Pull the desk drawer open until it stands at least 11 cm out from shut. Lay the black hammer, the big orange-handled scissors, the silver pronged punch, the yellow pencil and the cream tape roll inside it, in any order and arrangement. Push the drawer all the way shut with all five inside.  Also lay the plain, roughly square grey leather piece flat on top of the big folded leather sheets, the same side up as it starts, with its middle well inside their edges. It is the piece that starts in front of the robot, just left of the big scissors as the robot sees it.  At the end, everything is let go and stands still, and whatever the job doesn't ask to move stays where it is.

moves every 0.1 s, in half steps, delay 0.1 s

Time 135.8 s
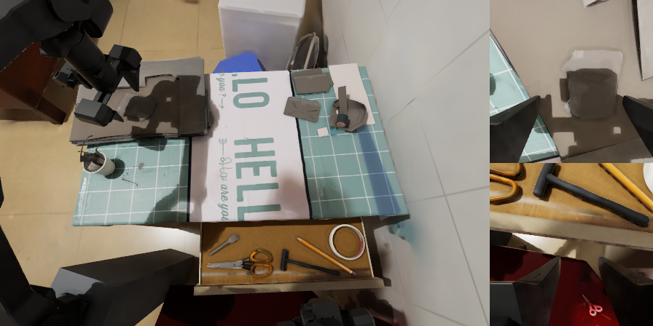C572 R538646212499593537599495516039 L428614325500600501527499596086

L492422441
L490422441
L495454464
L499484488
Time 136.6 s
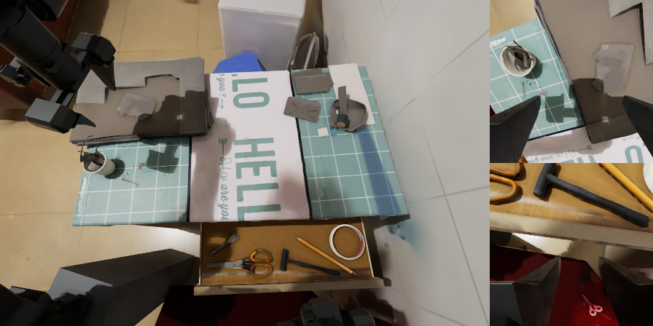C572 R538646212499593537599495516039 L426597313500600501527499596086

hold
R502512500500510504500
R500524500499522508500
R500526506499520508500
R499522512500514506500
R501512520500506502500
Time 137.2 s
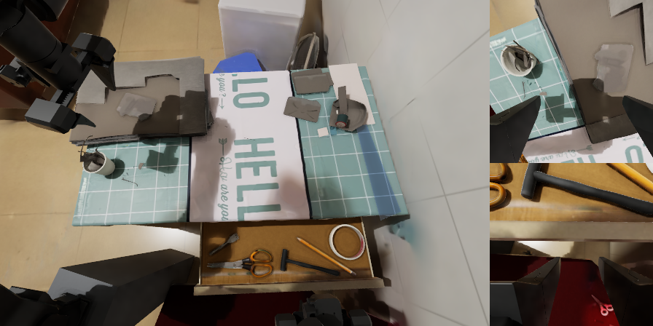C572 R538650213499593537600499505039 L426597313500600501527499596086

R500504526
R498498530
R498500530
R498498532
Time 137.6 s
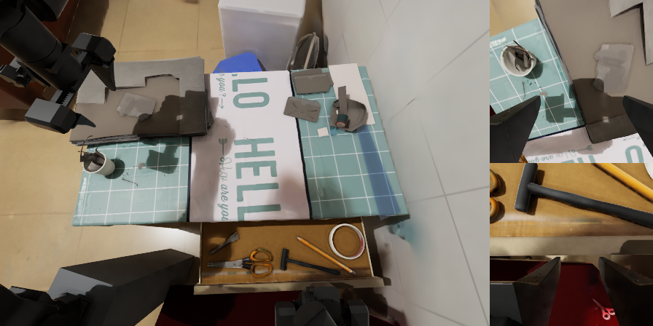C572 R538651217499593536600500503039 L426598313500600501527499596086

R498498532
R498498532
R497498534
R497498534
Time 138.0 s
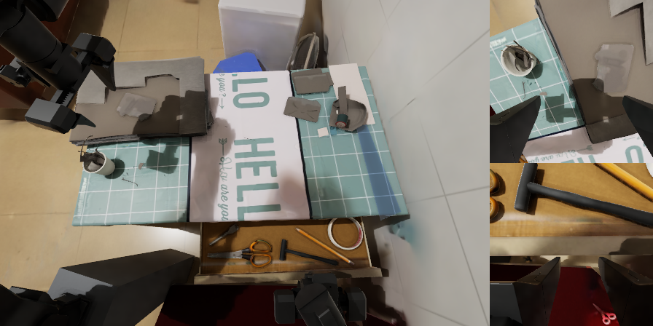C572 R538651223499593536600500503039 L426598313500600501527499596086

R497496534
R497496534
R498498532
R497498534
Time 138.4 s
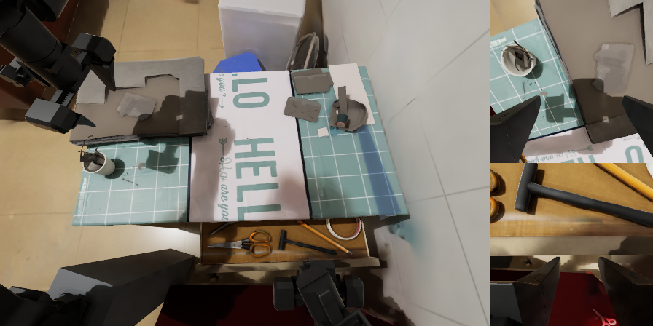C572 R538651229499593536600500503039 L426598313500600501527499596086

R497498534
R497496534
R498496532
R498498532
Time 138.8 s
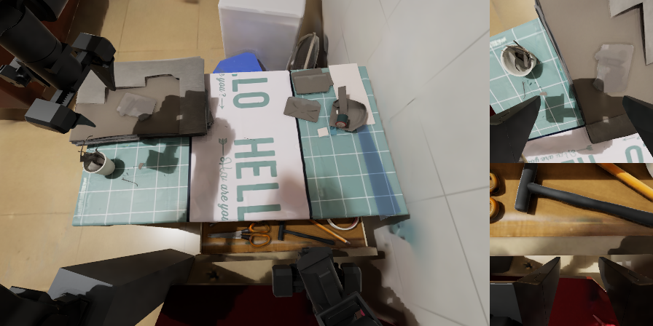C572 R538651235499593536600500503039 L426597313500600501527499596086

R497498534
R497498534
R497496534
R498498532
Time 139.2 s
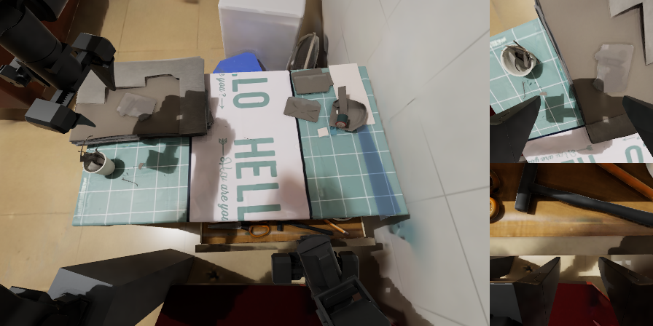C572 R537651241499593536600500503039 L426597313500600501527499596086

R498496532
R497496534
R497498534
R497496534
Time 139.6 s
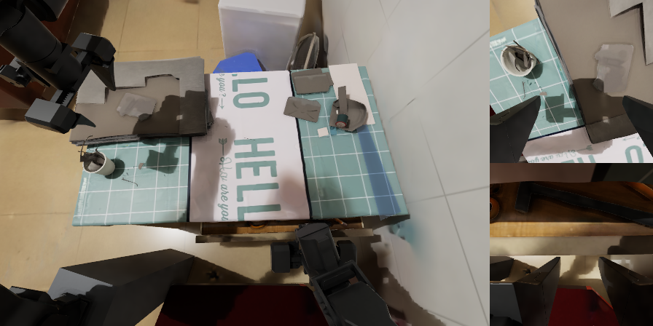C572 R537651247499593536600500503039 L426597313500600501527499596086

R498498532
R500498528
R498498524
R499496518
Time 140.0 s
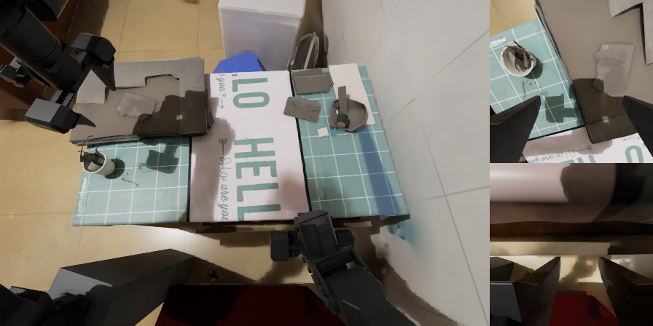C572 R537651252499593536600500503039 L426597313500600501527499596086

R497498514
R499498510
R500498506
R503468480
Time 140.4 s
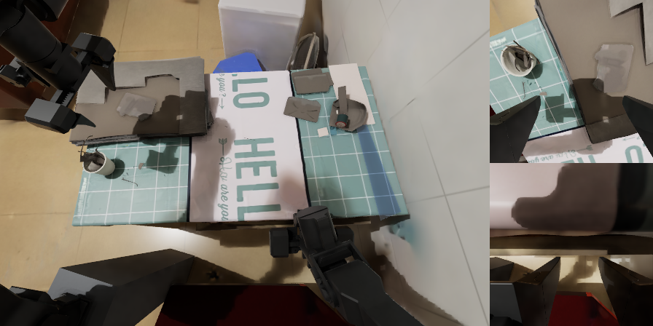C572 R537651254499594535600500503039 L426597313500600501527499596086

R509440455
R525422456502500500519
R539418467500500500519
R544412477500500500522
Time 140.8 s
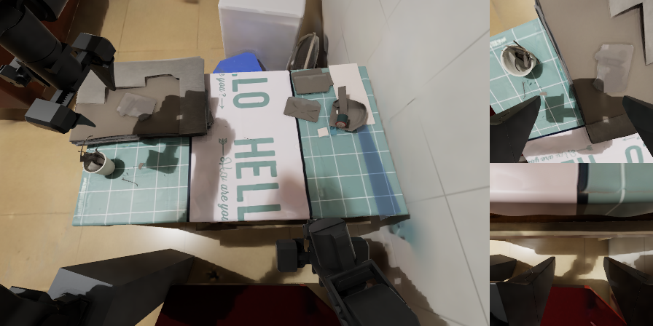C572 R540639247499593537600500503055 L426597313500600501527499596086

R544412477500498500511
R544412477502500500521
R542412477500500500512
R523448488500500500507
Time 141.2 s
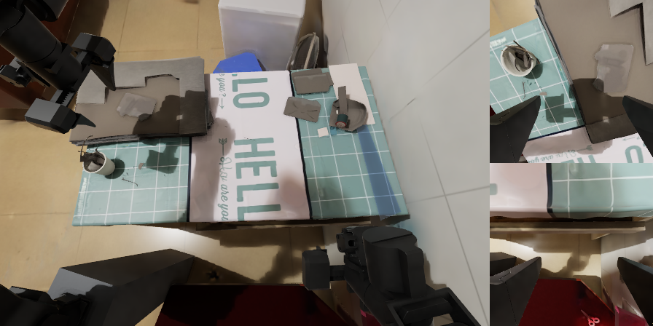C572 R549621243499593537600500503083 L426597313500600501527499596086

R506482496
hold
hold
hold
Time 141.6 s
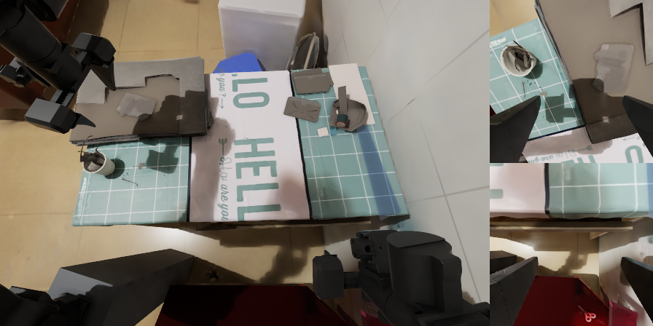C572 R551617242498593537600500504086 L426597313500600501527499596086

hold
hold
hold
hold
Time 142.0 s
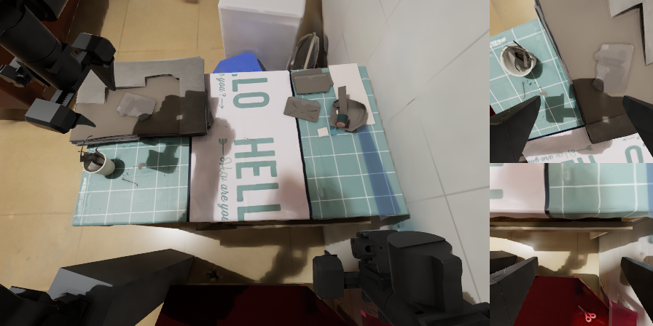C572 R551617242499593537600500504086 L426597313500600501527499596086

hold
hold
hold
hold
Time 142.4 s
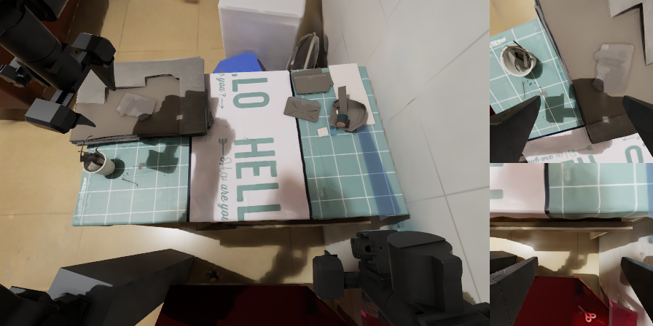C572 R551617242498593537600500504086 L426597313500600501527499596086

hold
hold
hold
hold
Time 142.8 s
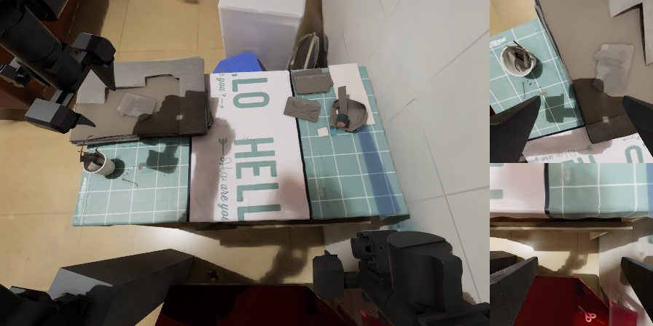C572 R551617242498593537600500504086 L426597313500600501527499596086

done
